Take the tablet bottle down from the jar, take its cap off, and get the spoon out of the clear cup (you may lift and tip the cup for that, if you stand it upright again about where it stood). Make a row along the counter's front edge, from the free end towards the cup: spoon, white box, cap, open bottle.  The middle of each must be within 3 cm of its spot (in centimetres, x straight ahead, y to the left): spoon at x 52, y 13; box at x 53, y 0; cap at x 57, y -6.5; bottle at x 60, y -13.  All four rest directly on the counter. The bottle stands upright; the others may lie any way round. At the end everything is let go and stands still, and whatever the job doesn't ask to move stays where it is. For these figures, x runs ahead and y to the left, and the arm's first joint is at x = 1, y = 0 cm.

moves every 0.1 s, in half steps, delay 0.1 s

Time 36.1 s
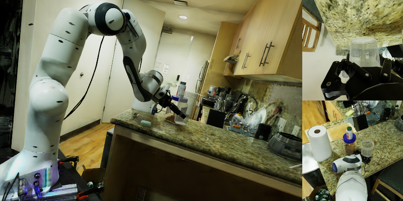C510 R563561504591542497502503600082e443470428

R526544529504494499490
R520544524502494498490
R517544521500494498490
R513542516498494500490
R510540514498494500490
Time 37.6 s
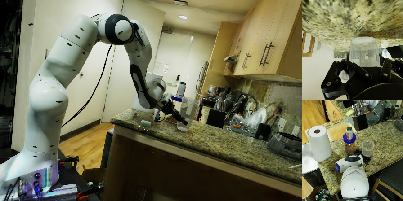C510 R568570508591541500501499600082e450475433

R499512508
R499506508
R499500506
R499496504
R500496500
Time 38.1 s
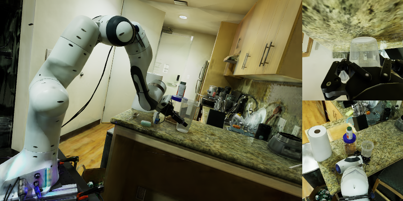C510 R568572509591541501499500600082e451475434

hold
hold
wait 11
R498500498500500500514
R498500498500500500507
R498500498500502500507
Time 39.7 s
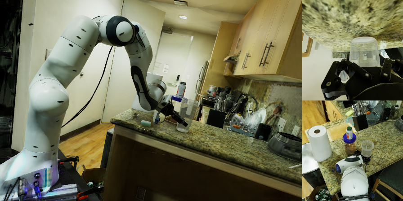C510 R568572509591541501498500600088e451475434

hold
R496502497
R496504497
R496504497
R496504497
R496504497
R496504497
R492502497
R488498498
R476490498
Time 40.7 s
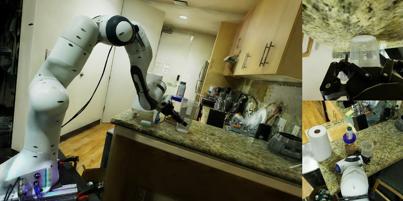C510 R567572509591541501499500600089e450475434

R464482498
R448472497
R436464495
R424456493498500500500
R416450492
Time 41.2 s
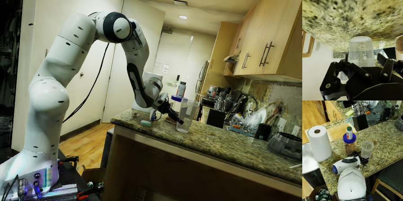C510 R559569510591542501499499600089e445472432

R419436496495492507500
R425422501492486513500
R437406512488476522500
R446392519487470528500
R455386525486464532500
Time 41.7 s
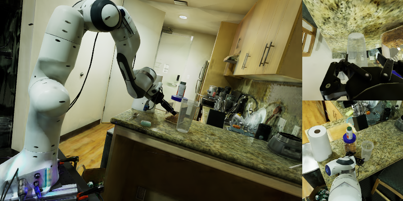C510 R546557513586551506492501600089e435466425

R461384526486462534500
R471386538486460534500
R479388551486460532500
R493388576489462529500
R504388598489462527500
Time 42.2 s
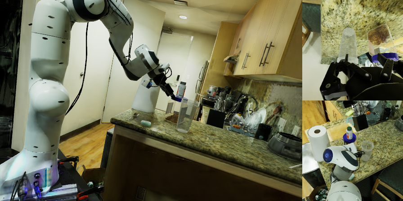C510 R538536519569570519472502596089e427463419

R512394611487466526500
R516398622487466526500
R526426612488472522500
R535454595491476517500
R540478576494482513500
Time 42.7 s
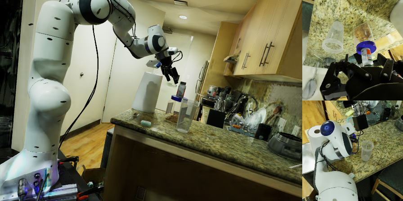C510 R537518534554580525457501590089e430464423

R538490561494486509500
R534492550495488507500
R528490541495490505500
R526492537497490506500
R527496533497492506500
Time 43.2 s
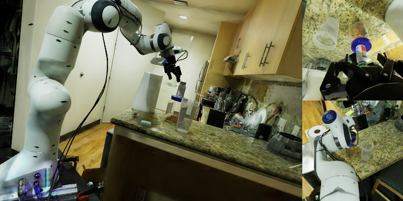C510 R540517540549583526452500588089e436467428

R529500531497492504500
R528502529497492504500
R524500524498494502500
R521498522498494502500
R517496517
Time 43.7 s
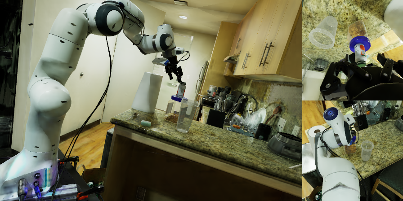C510 R542518543547584526451500587089e439469431

R516496515
R514496515
R514498515
R512498512
R510498510
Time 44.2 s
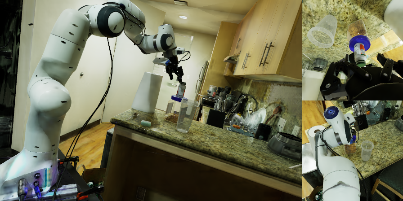C510 R543517544546585526450500586089e440470432

R507498505
R502498502
hold
R496498497
R496498497
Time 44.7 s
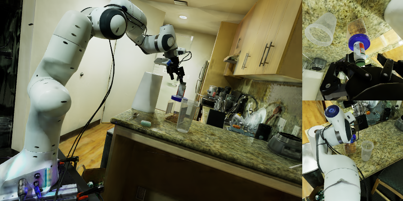C510 R544517545546585527449500586089e442471433

R499500496
R499500496
R499500496
R499500496
R499500496
R499500496
R499500496
R499500496
R499500496
R499500496
R499500496
R499500496
R499500496
R496500497
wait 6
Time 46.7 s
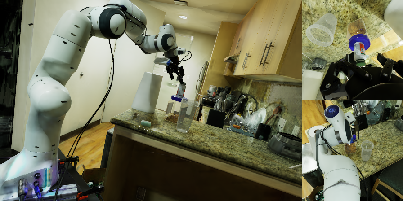C510 R544517544546585526449501586089e442471433

hold
R509506506
R515514509
R533528520
R546540528
R547540532
R552536541
R553526544
R552520541
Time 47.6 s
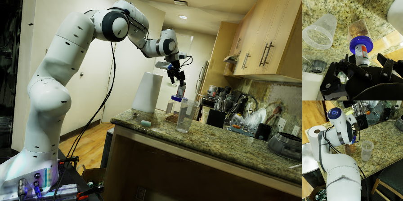C510 R547524545544586525450501587089e445473435

R548516539503498494500
R545512536503498494500
R541508533503498494500
R539506531503498494500
R539506531501498494500
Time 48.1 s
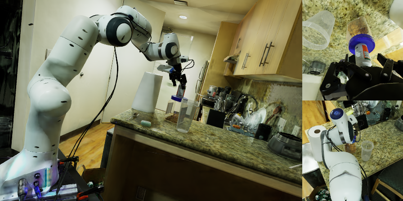C510 R551527548544586526450500587089e448476438

R539508531501498494500
R538508529501498494500
R534506526501498494500
R531502523501498494500
R529500521501498494500
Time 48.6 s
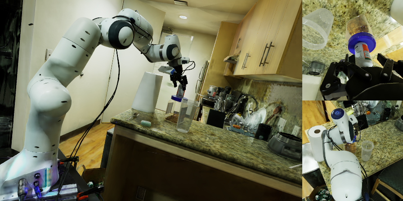C510 R553529549544586526450499587089e450478440

R527498519501498494500
R523498518501498494500
R518498513
R511498508500498498460
R504496503500498498460
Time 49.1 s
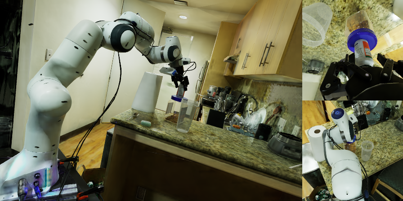C510 R556529552546585526450500587085e452479441

R500496500500498500460
R496496497500498500460
R496498497500500500460
R495500495500500500460
R495502495500500500460
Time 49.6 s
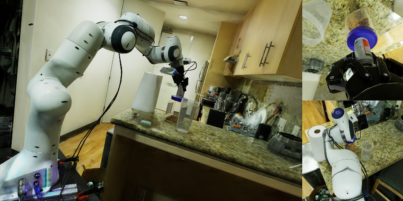C510 R557529552546585527449500586051e452480442

R495502495500500500460
R495502495500500500460
R495502495
R495502495
R495502495
R495502495
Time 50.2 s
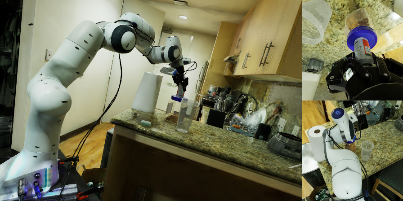C510 R557529553546584527449500586051e452480442

R495502495
R497502495
R497502495
R499502496
hold
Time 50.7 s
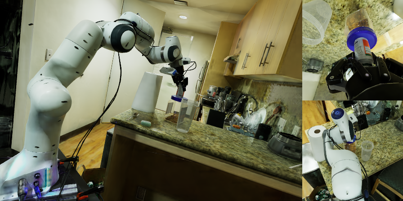C510 R556529552546584527449500586051e452479441

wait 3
R499492496
R495482491
R483468469500508502490
R469456446500514502490
R470460450500512502490
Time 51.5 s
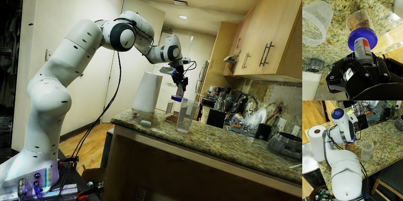C510 R555527550547584526450501587051e450477439

R460468434500518502490
R454480423500522502490
R448490412500528500490
R451504405500530500490
R456516403500532498490
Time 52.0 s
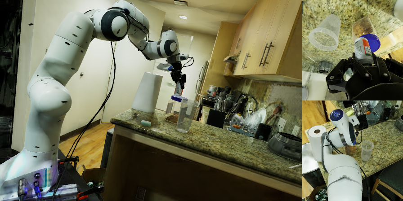C510 R549525537549585520461501592051e442471432

R463522408502532498490
R474534414503532496490
R483542422505532497490
R490548427505530495490
R494532450505522495490
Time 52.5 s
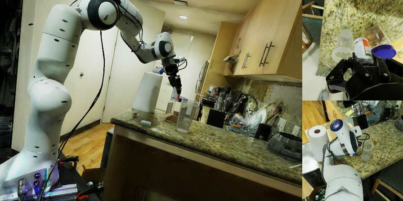C510 R545534520551586509480502598051e434466425

R496532451505522495490
R497532449505526495490
R498536441503528494490
R499524455503522494490
R501526456505522495490
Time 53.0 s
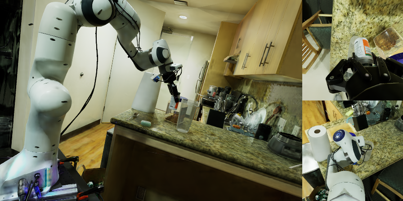C510 R544545508552586500495503600051e432464422

R502528452505524495490
R504536442505528495490
R505524456505522495490
R505526456505522495490
R506528454505524493490
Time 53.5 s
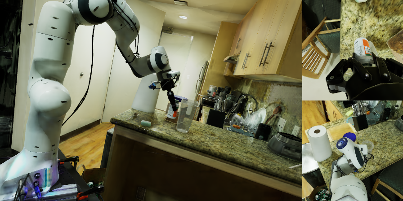C510 R543554497551586493509503600051e431464420

R506534450503526492490
R508520467503520492490
R508522477505516495490
R511520486505512495490
R512522488505512495490
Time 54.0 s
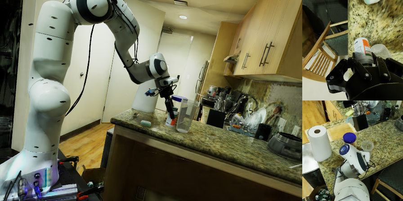C510 R542563488550586487521503598051e431464419

R513514494503508492490
R515514505503506492490
R518512513503502494490
R519510517503502494490
R521510520505502495490
